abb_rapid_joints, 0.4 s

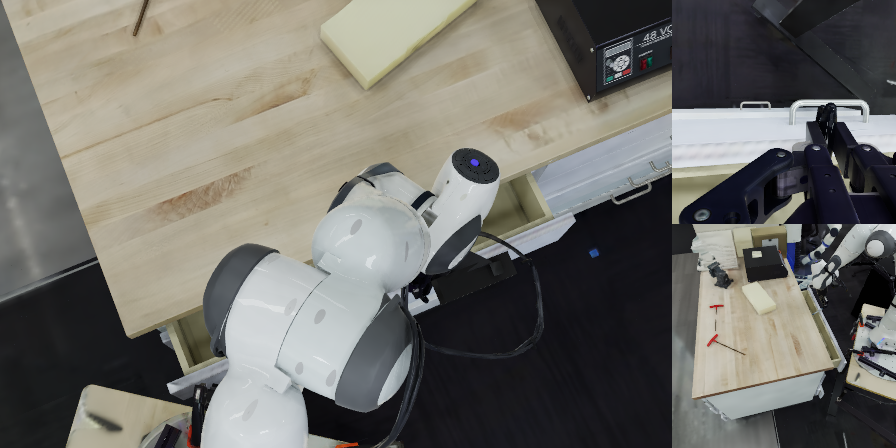R joints -2 28 -17 -129 8 136 -64, 405 -163 11, -35 6 -94, -57 77 27, 14. Camera 92 -89 1525, 25 6 -97, 23 -97 0
MoveAbsJ [-2.5,28.3,-16.6,-129.1,8.4,135.5,-63.6], vmax, fine, tool0;
g_MoveTo 13.7;

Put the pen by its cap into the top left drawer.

MoveAbsJ [-2.6,27.8,-16.9,-128.3,8.3,134.7,-63.3], vmax, fine, tool0;
g_MoveTo 0.0;
